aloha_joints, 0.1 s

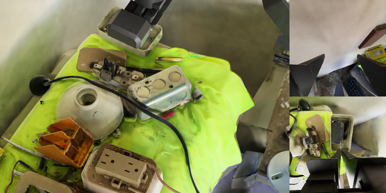R joints 4 134 119 -71 -1 -16, 473 -364 59, 8 2 -100, 34 -94 0, 1. L joints 0 69 74 -45 -1 1, 347 405 292, 78 2 -62, 1 -100 -2, 86. Camera 9 51 806, 40 -35 -84, -68 -74 -2
[0.009, 1.196, 1.296, -0.777, -0.010, 0.016, 1.00, 0.070, 2.338, 2.081, -1.231, -0.018, -0.272, 0.01]

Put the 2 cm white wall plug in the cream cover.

[0.009, 1.196, 1.296, -0.777, -0.010, 0.016, 1.00, 0.071, 2.344, 2.057, -1.201, -0.019, -0.279, 0.00]
